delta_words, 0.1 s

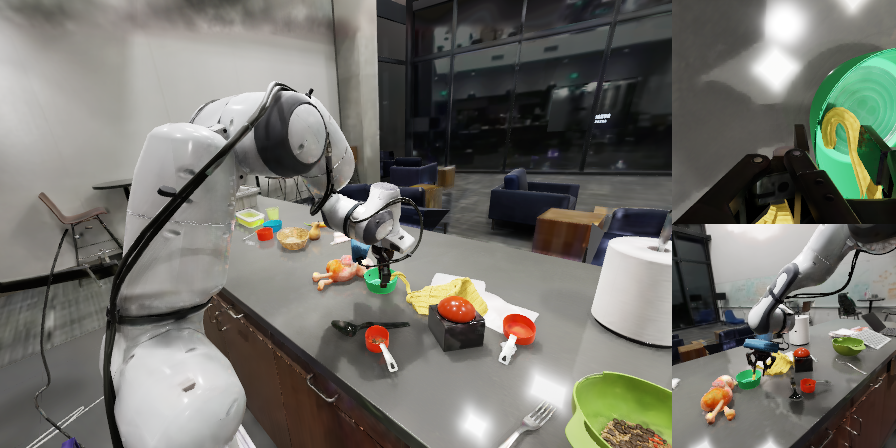R 118 483 783, -1 97 22, 2 -22 97, 39. Camera 543, -3 33 94, 100 8 0

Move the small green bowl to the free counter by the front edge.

R right 2 down 16 near 6 ccw 2 close 3
